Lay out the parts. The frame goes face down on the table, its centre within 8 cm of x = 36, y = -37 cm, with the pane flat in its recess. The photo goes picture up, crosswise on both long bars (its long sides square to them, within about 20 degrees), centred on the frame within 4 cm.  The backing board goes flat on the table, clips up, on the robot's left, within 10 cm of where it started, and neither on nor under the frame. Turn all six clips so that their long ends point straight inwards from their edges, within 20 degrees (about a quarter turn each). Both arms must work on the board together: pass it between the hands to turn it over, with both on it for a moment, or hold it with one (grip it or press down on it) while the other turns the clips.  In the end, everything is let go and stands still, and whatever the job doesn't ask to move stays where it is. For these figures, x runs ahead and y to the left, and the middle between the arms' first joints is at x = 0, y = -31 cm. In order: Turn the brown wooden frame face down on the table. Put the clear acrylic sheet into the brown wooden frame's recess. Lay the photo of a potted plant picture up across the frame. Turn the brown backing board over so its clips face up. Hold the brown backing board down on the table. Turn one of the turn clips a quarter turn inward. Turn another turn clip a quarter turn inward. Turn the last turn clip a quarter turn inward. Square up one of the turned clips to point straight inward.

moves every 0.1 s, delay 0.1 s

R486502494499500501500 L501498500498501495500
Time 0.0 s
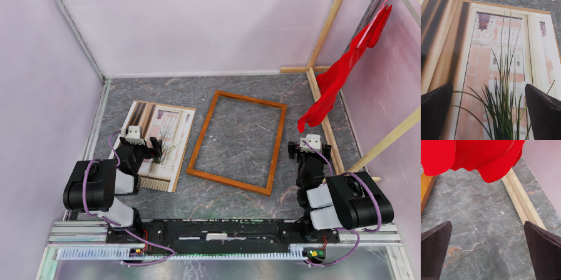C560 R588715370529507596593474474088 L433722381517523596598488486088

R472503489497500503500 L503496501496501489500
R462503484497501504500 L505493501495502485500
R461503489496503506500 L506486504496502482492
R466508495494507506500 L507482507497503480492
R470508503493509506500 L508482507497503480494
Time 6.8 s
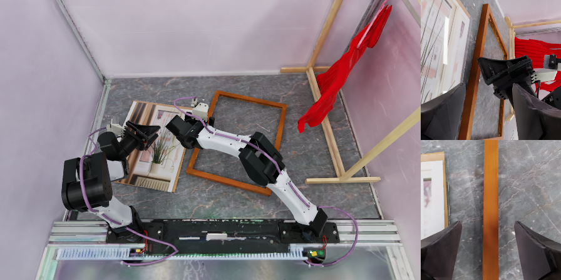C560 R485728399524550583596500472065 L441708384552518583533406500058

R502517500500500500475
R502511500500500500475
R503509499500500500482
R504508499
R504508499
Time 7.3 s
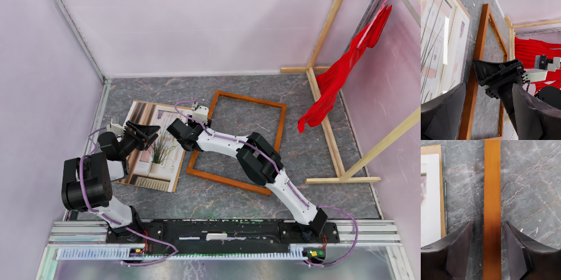C560 R484732399524550583596501472040 L441708384552518583533406500058

R504506499
R504505499
R503504499499500498480
R502502500499500499480
R500500500499500499485
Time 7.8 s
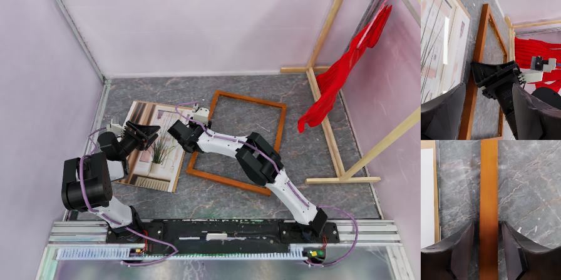C560 R485734399524550583596500472028 L441708384552518583533406500058

hold
hold
hold
hold
R500499501500500500480
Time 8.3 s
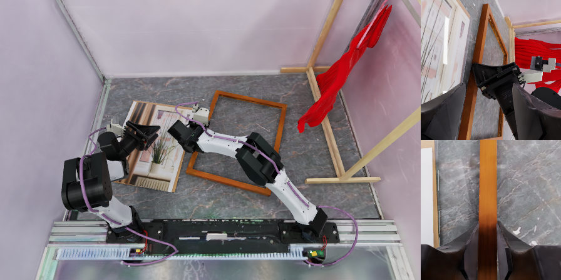C560 R485734399524550583596500472021 L441708384552518583533406500058

R499499500500500500480
R500499500500500500481
R499499500500499500481
R500499501500500500481
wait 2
R499487499501499504490
R499475498502499507490
R499461496503498511490
R498446495505497515490
R496436495506497518490
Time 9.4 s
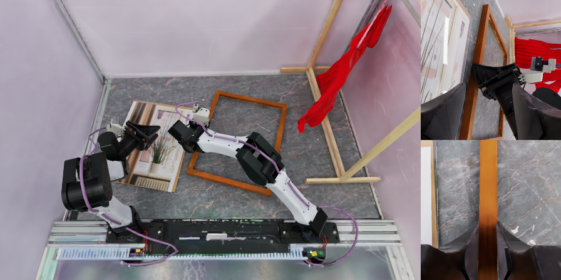C560 R486733398524551582596500472020 L441708384552518583533406500058

R493427498507497521490
R494427498508497521490
R497432497507497520490
R500450497505498515490
R500450497505498515490
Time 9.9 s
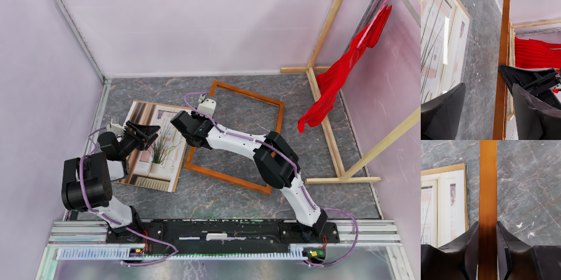C560 R484712396511550586594522475020 L441708384552518583533406500058

R500448496505497517490
R501443494506497519490
R501433494507496522490
R501427495508497525490
R500431496508496524490
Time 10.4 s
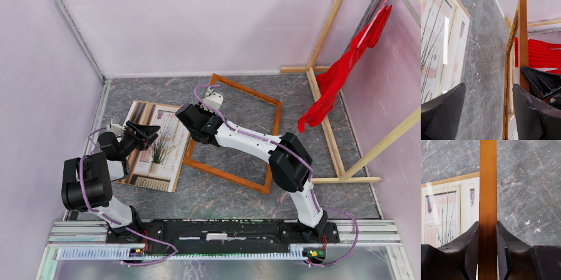C560 R484700395503548587591535478020 L441708384552518583533405500058

R501434495508496524490
R501437494507496525490
R501444493507496523490
R502440493507495525490
R503436492508495527490
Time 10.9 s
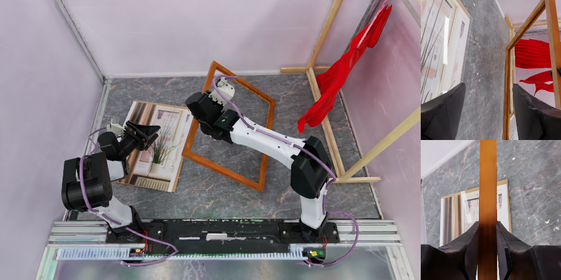C560 R486683393492543590581555481020 L441708384552518583533405501058

R502442493508495524490
R504438492509495527490
R505436491509494530490
R502448492508494525490
R505444492509494528490 L510500500
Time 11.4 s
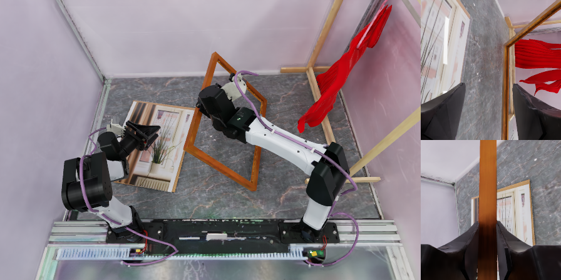C560 R489669391481537591568572485020 L441708384552518583533405501058

R506440491510494530490 L521500500
R509440489510493533490 L529500500
R513436488510493536490 L535499498
R514435487512493538490 L533498498
R515437486512492539490 L531498498501496498500
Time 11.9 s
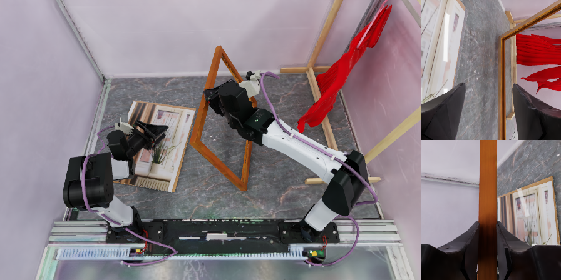C560 R494660390472529592548587487020 L450709384554520582534406500058

R515443485512492539490 L530497498501496498500
R516445485512491539490 L529496498501496498500
R518448484513491540490 L529496499501496498500
R519451482513490540490 L529497499501496498500
R510455483512490533490 L519496500501496498500
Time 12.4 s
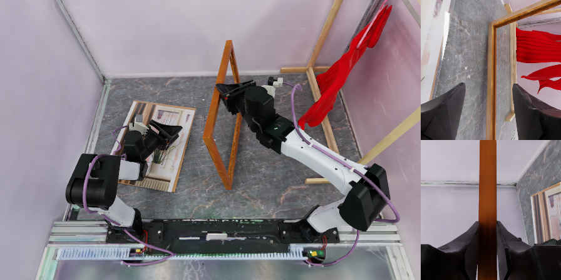C560 R504653389466514593518598491020 L463709383554521581535406500058

R508457482512490531490 L516497501501495498500
R506459482511490529490 L513496503501495497500
R509460481512490528490 L517496502501496497500
R508460481511491524490 L514495501502498497500
R508460482511491522490 L507492503502497497500
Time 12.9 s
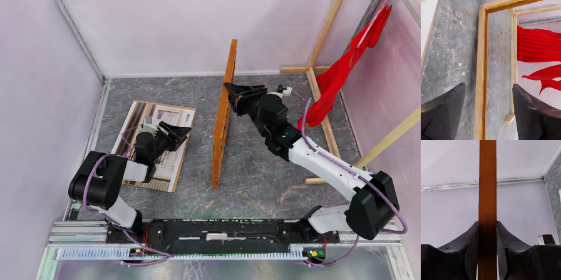C560 R510651388463504593495600494020 L471711382553522582536407502058

R507460481511491521490 L502490505503497497500
R508461481512492521490 L501489504503498497500
R508461481512492520490 L502489503503499497500
R508460481512492519490 L503489502503500497500
R508459481513492519490 L503490502503500497500
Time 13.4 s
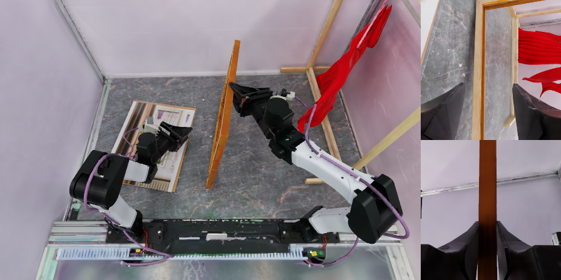C560 R513651387462500592483598493020 L471711383551522583536407503058

R508459480513493519490 L503492501503500498500
R506460480513493517490 L501494501
R503459481513493514490 L500498500
R502459482513493513490 L499500500
R503459482513494512490
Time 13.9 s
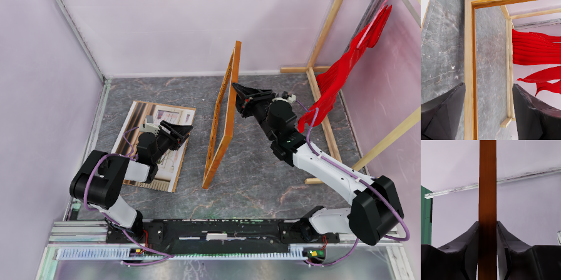C560 R515651387461497592476597493020 L472708383552519583533406500058

R503460482513494511490
R502462483513495510490
R501467488511496509490
R501476493509498507490
R500486497506499504490
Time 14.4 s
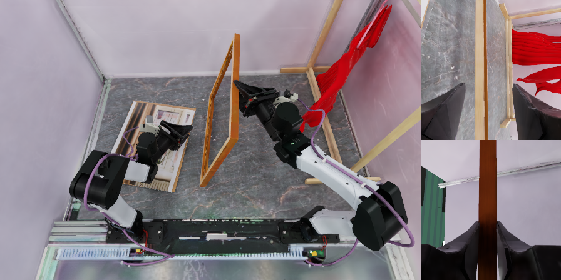C560 R515642382457486589469595499020 L472708383552519583533406500058

R501492500504500502490
R501496501
R501499502
R500502502
R499504502
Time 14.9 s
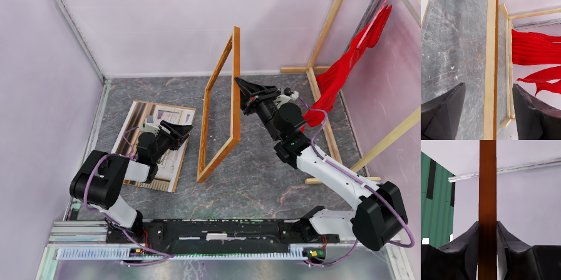C560 R515639382457481588466594503020 L472708383552519583533406500058

R499505502
R499505502
R499505502
R499505502
R499504502
R500504502
R500503502
R500502501
